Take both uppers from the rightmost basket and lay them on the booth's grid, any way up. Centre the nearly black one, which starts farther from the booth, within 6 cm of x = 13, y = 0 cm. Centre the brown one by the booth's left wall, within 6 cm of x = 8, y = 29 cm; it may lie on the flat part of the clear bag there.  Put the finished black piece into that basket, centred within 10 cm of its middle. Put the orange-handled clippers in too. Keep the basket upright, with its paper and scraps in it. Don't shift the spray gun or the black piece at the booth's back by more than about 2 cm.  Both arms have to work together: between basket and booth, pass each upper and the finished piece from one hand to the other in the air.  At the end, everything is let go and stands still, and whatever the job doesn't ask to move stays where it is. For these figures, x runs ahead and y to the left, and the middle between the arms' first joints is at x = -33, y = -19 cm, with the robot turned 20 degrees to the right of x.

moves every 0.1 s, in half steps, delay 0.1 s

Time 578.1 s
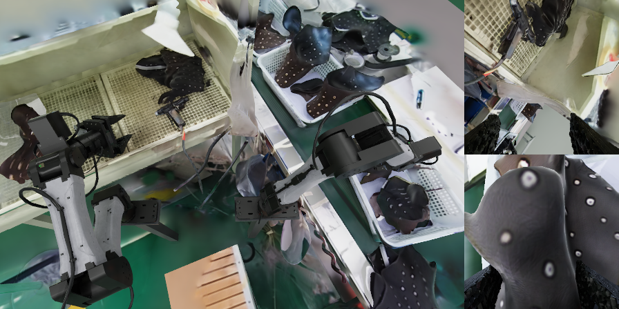C566 R625692342526577559522555419064 L420648338541551576490420559060

R500526480490504499490
R502522482490504499490
R500520484490504501490
R500518484492504501490
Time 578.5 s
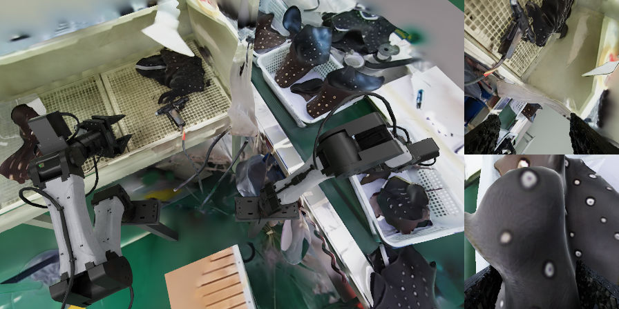C566 R625693341527577558523554419064 L420648338541551576490420559060

R497516486492504503490
R495514488494504505490
R493512491497504506490
R491510493497504506490
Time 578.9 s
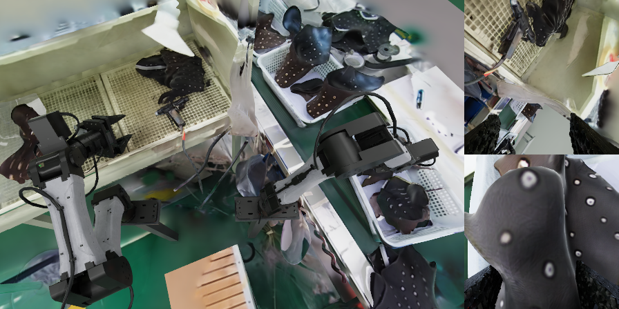C566 R626694340528578556524551417064 L420648338541551576490420559060

R491508495499504506490
R491508495499502506490
R491506495499502506490
R491506495499502506490
R494506497499502506490
R494506497
R494504497
R494504497
R494504497
R494504497
R494504497
R494504499
R494502499
R494502499
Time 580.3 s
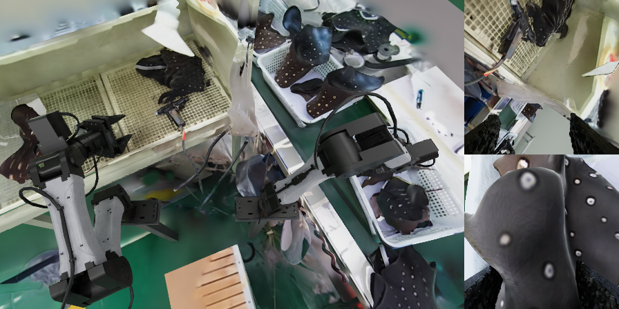C566 R626695339528578555523550417064 L420648338541551576490420559060

R496502500
R496502500
R496500500
R496502500
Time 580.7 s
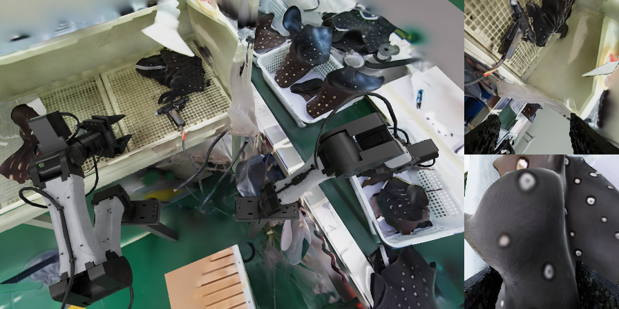C566 R626695339528579555523550417063 L420648338541551576490420559060

hold
hold
hold
R498500502502500502532
R498500502502500502532
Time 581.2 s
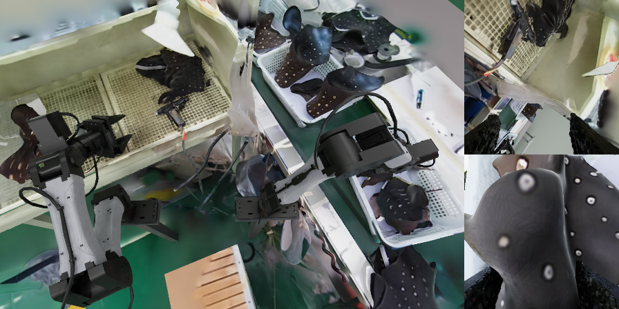C566 R625695339527579555522550416065 L420648338541551576490420559060

R500498504502500498526
R520476518506492483500
R520474522506490481500
R518474520506490481500
